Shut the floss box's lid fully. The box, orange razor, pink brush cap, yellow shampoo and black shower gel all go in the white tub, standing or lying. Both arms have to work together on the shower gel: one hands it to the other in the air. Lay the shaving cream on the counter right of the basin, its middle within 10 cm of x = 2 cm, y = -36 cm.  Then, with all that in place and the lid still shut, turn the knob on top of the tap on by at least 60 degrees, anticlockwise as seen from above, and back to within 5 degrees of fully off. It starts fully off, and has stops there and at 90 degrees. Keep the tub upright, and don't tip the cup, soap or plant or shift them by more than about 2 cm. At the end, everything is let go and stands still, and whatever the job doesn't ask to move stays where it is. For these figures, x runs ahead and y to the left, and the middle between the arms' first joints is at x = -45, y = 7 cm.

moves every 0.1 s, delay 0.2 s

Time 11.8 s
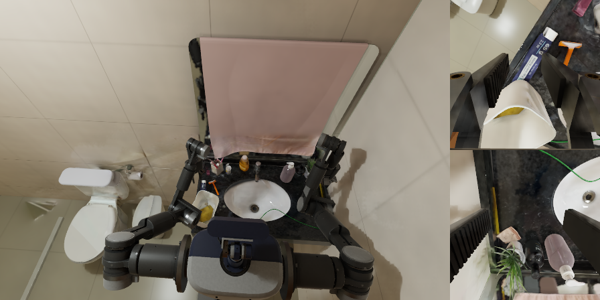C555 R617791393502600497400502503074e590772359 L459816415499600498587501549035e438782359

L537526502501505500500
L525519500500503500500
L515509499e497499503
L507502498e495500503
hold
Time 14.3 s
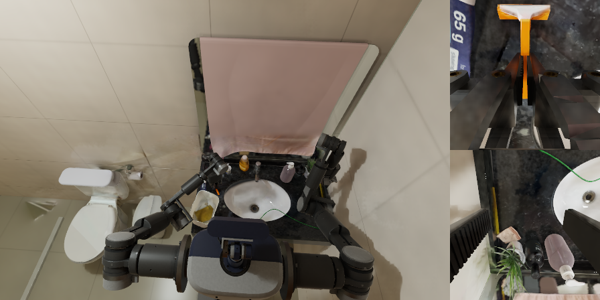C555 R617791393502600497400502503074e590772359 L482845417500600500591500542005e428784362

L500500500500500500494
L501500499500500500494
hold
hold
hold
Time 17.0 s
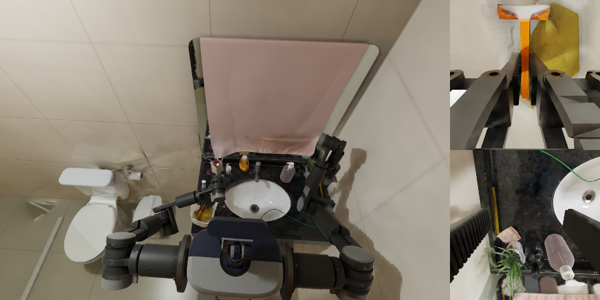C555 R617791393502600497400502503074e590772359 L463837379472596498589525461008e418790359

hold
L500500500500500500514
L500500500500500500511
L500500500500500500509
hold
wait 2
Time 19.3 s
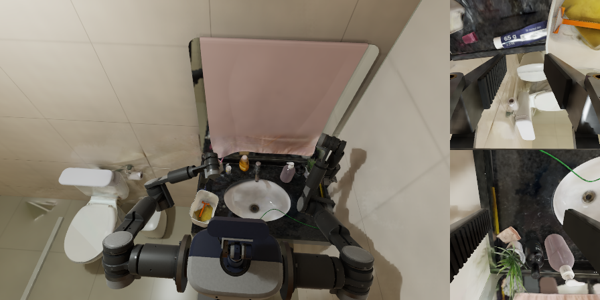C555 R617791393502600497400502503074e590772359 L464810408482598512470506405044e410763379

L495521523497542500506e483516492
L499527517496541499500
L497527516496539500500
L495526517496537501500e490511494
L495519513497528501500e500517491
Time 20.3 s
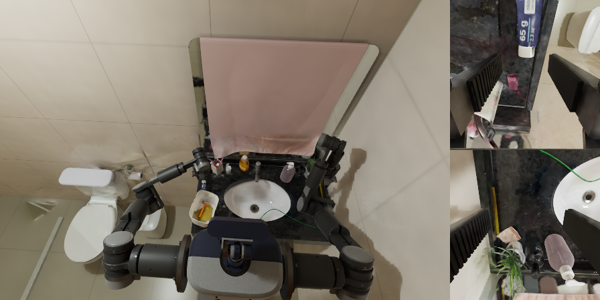C555 R617791393502600497400502503074e590772359 L462827425498599512400499494051e397767376

hold
hold
L502513501500501500500
L504525501500502500500
L502531500e510525485
L501531501500501500500e512528483
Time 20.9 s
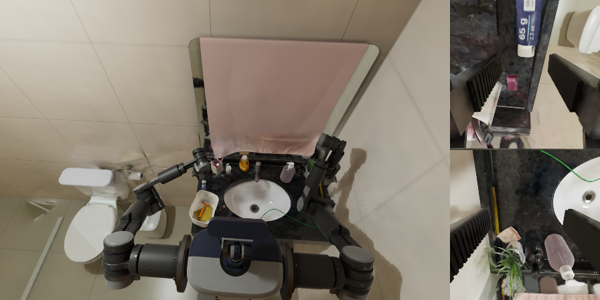C555 R617791393502600497400502503074e590772359 L463831426499599512400499494051e398769375

L510524496499505499500
L514514496499509500500
L517505497500511501500e517506496
L518501497500512500500e519508494
L519500494499512499500
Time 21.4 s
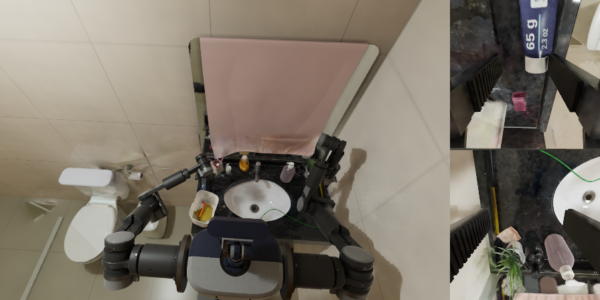C555 R617791393502600497400502503074e590772359 L466842426499599512400499505051e402777371

L515500495500511500500
L508500498500506500500
L502500499e505504497
Le504505496
hold
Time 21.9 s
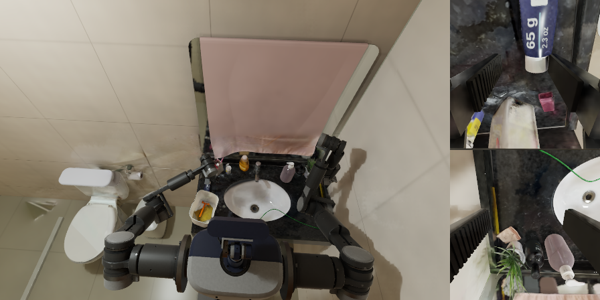C555 R617791393502600497400502503074e590772359 L473842425501599512402499522051e407778370

hold
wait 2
L494500493500499500500
L487500485500498500500
L488505485
L490509489500498500500e497518485
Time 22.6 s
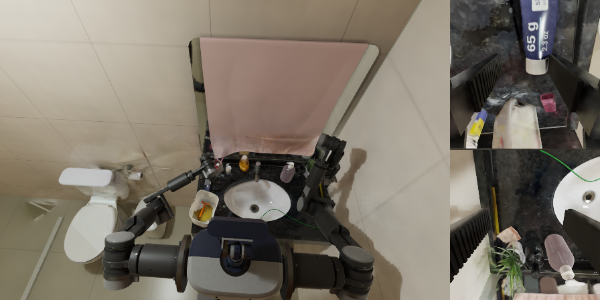C555 R617791393502600497400502503074e590772359 L473842423502599512402499522051e408780368

L494511494e503517485
L499513496
L501507498500500500460
L500502499500500500460
L500500500500500500460
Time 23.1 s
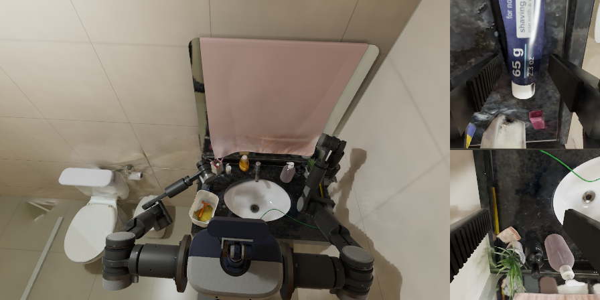C555 R617791393502600497400502503074e590772359 L468846419501599512402499519046e405786363

L503499498500501500470
L501498499500500500470
L500499500500500500470
hold
hold
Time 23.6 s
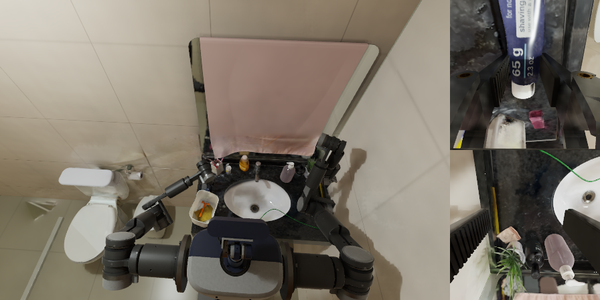C555 R617791393502600497400502503074e589772359 L468846419501599512402499519031e406786363

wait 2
L507497506501505499490
L513494512503509499490
L521494514502515500490
Re483494502 L527497514501520500490
Re478492503 L532495512501523499490e519486510
R496500500 L534493508501526499490e518485510
L543475505507522492490
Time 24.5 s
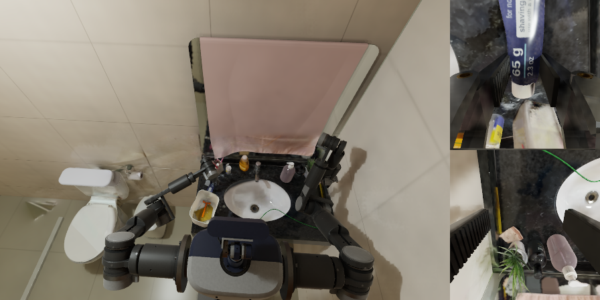C555 R618791393503600497400503503074e587771359 L478844425505599514411499545031e409782367

Re484493502 L547456507513517485490
R490499505502505499500e470490500 L548456497513512484490
R475498510504509499500 L547462488511508486490
R461496517507515498491 L551470483509507487490e503505496
R451494522509520497491 L555475484509507488490e508504496
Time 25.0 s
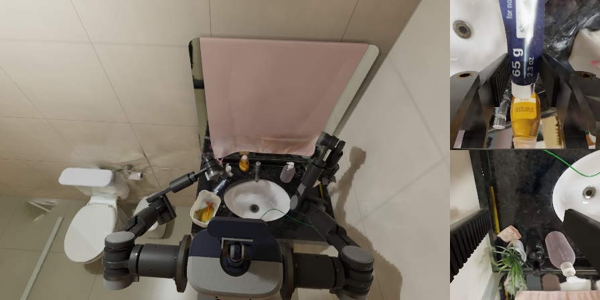C555 R614791395503600499400503509074e579769359 L502828427529592526430502572031e412780369

R442493522511521497486e452500479 L556483487509507490490
R439493522512522496494e475513478 L559488487508506490490
R443497520513521495490 L561491486507505490490
R446500520514521495494 L562492486507505490490
R451511520514521496495e497522478 L558493487507505491490
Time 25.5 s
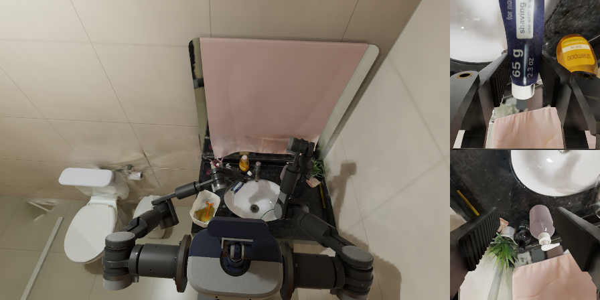C555 R587787405511598517414501551057e561771350 L531817422550579536439502580031e418783365

R458519520514519496500 L554493488507505492490
R472518515510513497500 L541494490505504494490
R482513510507508498500 L528496493503503496490
R493504507504505499500 L514498497
R500499503 L504500499
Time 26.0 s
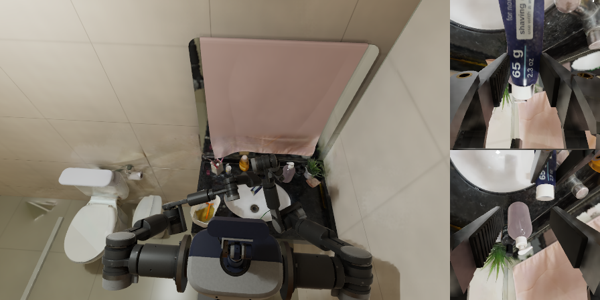C555 R564795413522592533436488576051e560781340 L557813418563566541446500584031e430786360

R504496503
R504495504
R504495504
R504495503
R502497502
R501498501
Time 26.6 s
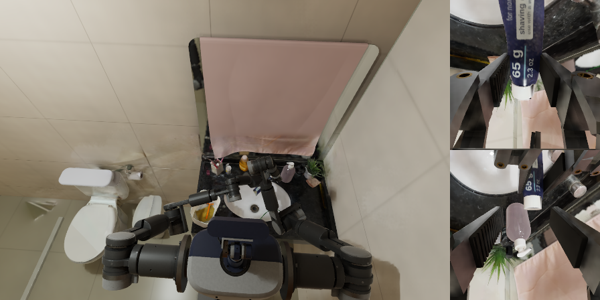C555 R563796414523591534438487577051e560782339 L559813418564565541447500585031e431786360

hold
hold
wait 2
R499507505
R498515509
R500521509
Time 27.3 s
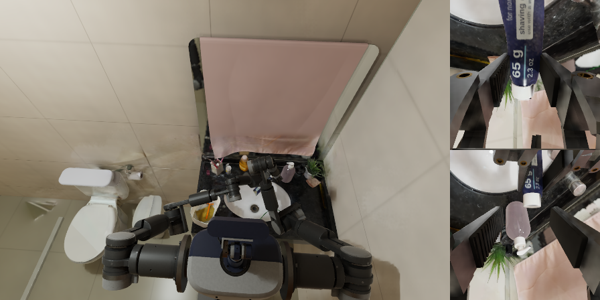C555 R563795415524591535438487577051e560782339 L559813418564565541447500585031e431786360

R502524509e512510497
R504522507e513509498
R507517505
R504510502500500499460
R501504500500500500460
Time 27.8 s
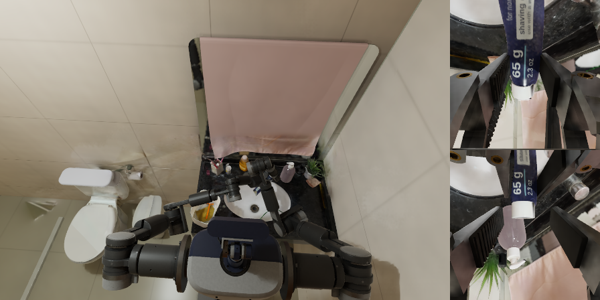C555 R563805420523591535438486577051e563785338 L559813418564565541447500585031e431786360

R500501499500500500461
R500500500500500500475
R500500500499500500475
R500500500500500500475
hold
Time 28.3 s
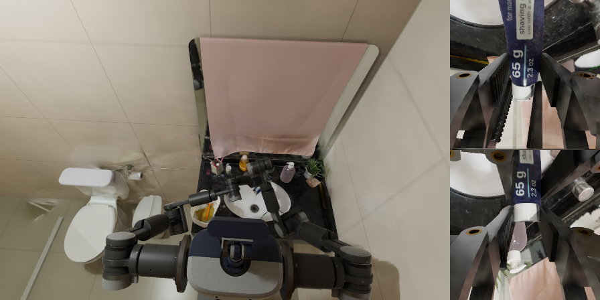C555 R564807420524591535438487577026e563786337 L559813418564565541446500584031e431786360

hold
hold
hold
L500500500500500500521
L500500500500500500521
L500500500500500500519
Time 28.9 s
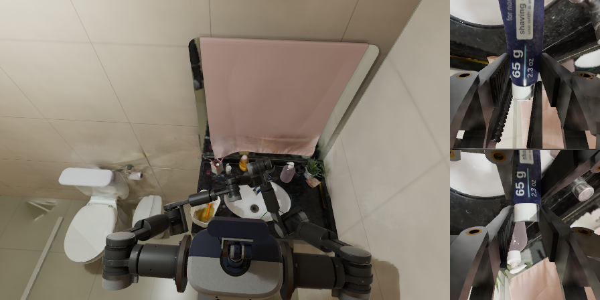C555 R564807420524591535438487577026e563786337 L559813418564565541446500584031e431786360

L500500500500500500506
hold
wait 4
L491492495
L483485490
R509503497495493500490 L466481496492492498500
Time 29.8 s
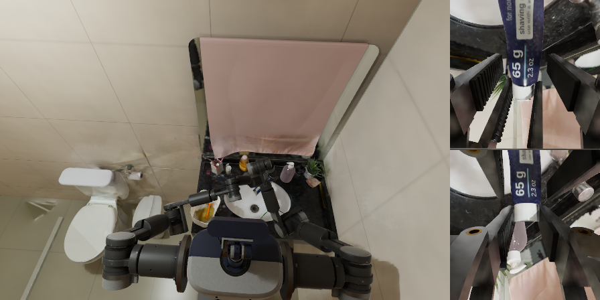C555 R564807420523591535438487577026e564786337 L559812417564565541447500585049e430786360

R517505494491486500490 L452481503484485496500
R532508491487477500490 L443482515477479494500
R541511487482469500490e520497514 L438486523472473493500
R548513487480468500490e507490515 L437485525470471492500
R541517485478467502490 L437485524469471492500e480490514
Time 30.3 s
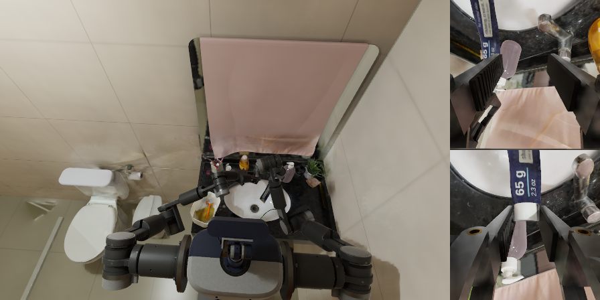C555 R572810417515596524417499556026e571786341 L537804418559572537428525565049e423788360

R539520485477466503490 L435486524470471493500e475486517
R540522486477466503490e515484520 L430487526472471494500
R537524486477465503490 L431492523471470493500
R535525486478465503490 L432496521471469493500
R533531488481470502490 L434502522472470493500e474495505
